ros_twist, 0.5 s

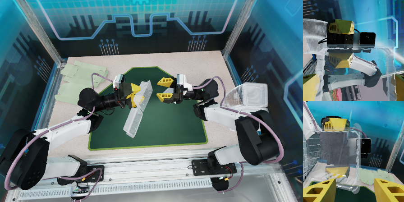R 257 -61 286, 7 99 14, 96 -11 25, 42. L 234 19 292, 13 -98 15, -18 13 97, 82. Camera -136 -6 824, 53 -3 -85, -6 -100 0

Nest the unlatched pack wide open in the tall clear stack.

right_twist: {linear: {x: -0.001, y: 0.000, z: -0.001}, angular: {x: 0.00, y: 0.01, z: 0.01}}
right_gripper: {position: 0.042}
left_twist: {linear: {x: 0.001, y: 0.000, z: -0.001}, angular: {x: 0.00, y: 0.00, z: 0.00}}
left_gripper: {position: 0.068}
